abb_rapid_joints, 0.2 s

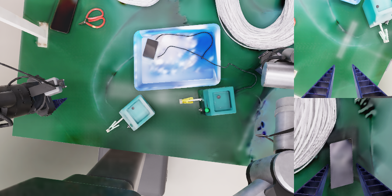R joints -52 -63 60 -46 -74 47 -44, 451 -565 31, 29 -30 -91, -71 -71 1, 64. L joints -35 81 -38 -140 72 66 86, 273 170 167, 17 -33 -93, -90 -44 -1, 41. Camera 310 -166 868, -3 7 -100, 10 -99 -7
T_ROB_R: MoveAbsJ [-51.7,-63.2,60.4,-46.0,-74.5,47.5,-43.5], vmax, fine, tool0;
T_ROB_R: g_MoveTo 63.6;
T_ROB_L: MoveAbsJ [-34.8,80.7,-37.7,-139.7,71.9,66.4,86.3], vmax, fine, tool0;
T_ROB_L: g_MoveTo 40.8;

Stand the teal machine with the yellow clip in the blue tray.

T_ROB_R: MoveAbsJ [-52.0,-62.9,60.4,-45.5,-74.7,47.6,-43.7], vmax, fine, tool0;
T_ROB_R: g_MoveTo 63.9;
T_ROB_L: g_MoveTo 41.7;
